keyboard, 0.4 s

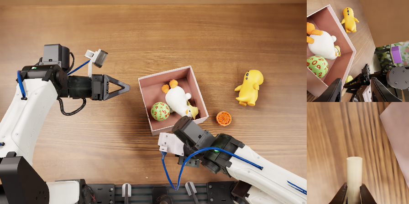R 85 734 77, -32 94 10, 17 -4 98, 14. L -79 572 227, 94 32 11, 33 -87 -36, 33. Camera 785, 1 95 31, 100 -1 0

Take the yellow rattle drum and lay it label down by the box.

R> d1 f13 x14 L> w6 i7 e3 j2
